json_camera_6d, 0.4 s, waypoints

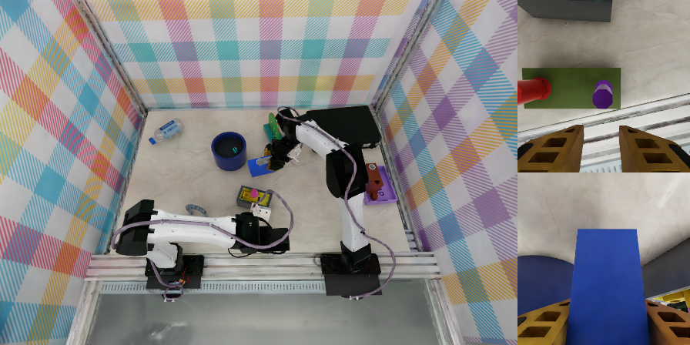R 37 -40 1027, -53 51 68, 18 85 -50, 40. L -6 209 839, 8 17 98, 97 20 -12, 25. Camera 967, -1 -50 -87
{"right": {"position": [0.037, -0.040, 1.027], "rotation": [0.832, 0.139, 0.537, 0.178, 0.850, -0.496], "gripper": 0.040}, "left": {"position": [-0.006, 0.209, 0.839], "rotation": [0.219, -0.965, 0.146, 0.972, 0.203, -0.115], "gripper": 0.025}}

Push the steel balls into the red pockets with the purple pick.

{"right": {"position": [0.037, -0.040, 1.027], "rotation": [0.831, 0.140, 0.538, 0.178, 0.850, -0.496], "gripper": 0.000}, "left": {"position": [-0.002, 0.199, 0.839], "rotation": [0.200, -0.975, 0.102, 0.974, 0.186, -0.126], "gripper": 0.026}}
